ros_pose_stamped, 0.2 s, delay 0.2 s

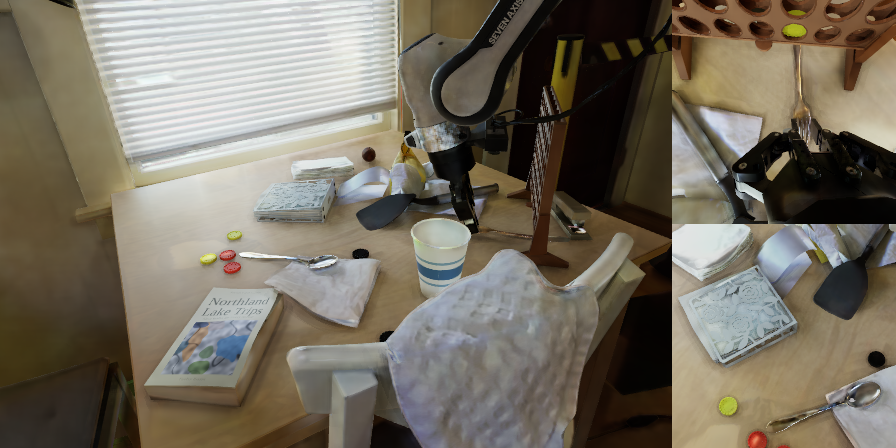R 519 55 26, -28 -15 -95, -48 88 0, 25. Camera 171 734 439, 64 -60 -48, -71 -70 -8
pose: {position: {x: 0.5191, y: 0.0554, z: 0.0261}, orientation: {x: 0.245, y: -0.956, z: 0.041, w: 0.156}}
gripper: {position: 0.0254}

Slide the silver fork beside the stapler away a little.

pose: {position: {x: 0.5264, y: 0.0580, z: 0.0230}, orientation: {x: 0.249, y: -0.954, z: 0.039, w: 0.160}}
gripper: {position: 0.0003}
